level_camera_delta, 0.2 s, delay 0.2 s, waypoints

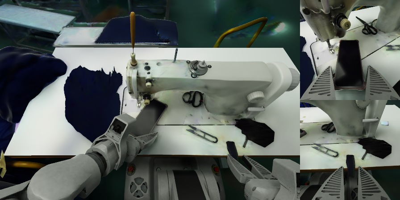R 285 508 79, 3 77 64, 100 1 -5, 41. L -27 513 190, 36 71 60, 86 0 -52, 103. Camera 531, 0 86 51, 100 0 0

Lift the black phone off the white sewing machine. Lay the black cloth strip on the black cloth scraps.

R500508502501501500501 L500499502502500500501
